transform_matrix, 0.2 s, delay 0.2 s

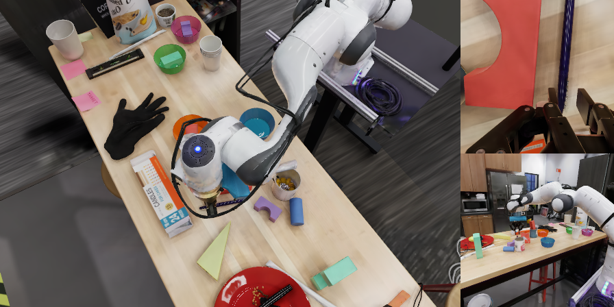R 765 96 46, -3 0 -100, 51 86 -2, 27. Camera 934 366 976, -31 -33 -89, -74 68 0
matrix: -0.858 0.513 -0.027 0.765 0.514 0.858 -0.003 0.096 0.022 -0.016 -1.000 0.046; gripper: 0.027

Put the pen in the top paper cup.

matrix: -0.859 0.512 -0.008 0.766 0.512 0.859 0.000 0.095 0.007 -0.004 -1.000 0.024
